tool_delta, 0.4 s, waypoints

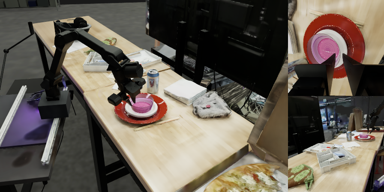R -54 640 947, 29 95 7, -71 26 -66, 18. Camera 718, 0 54 84, 100 0 0

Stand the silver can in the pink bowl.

R504495476500500500555
